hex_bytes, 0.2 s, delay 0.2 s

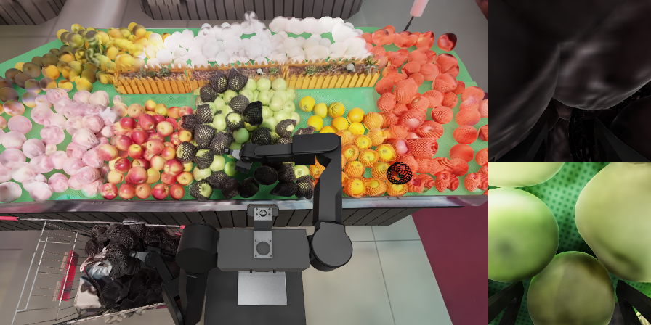R -18 1124 581, -15 96 24, 27 -20 94, 83. L -523 1431 193, -59 78 20, 22 -8 97, 41. Camera 1121, -1 89 46, 100 1 0

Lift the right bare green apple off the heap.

8008008008008008004D3800800800800800800BDB
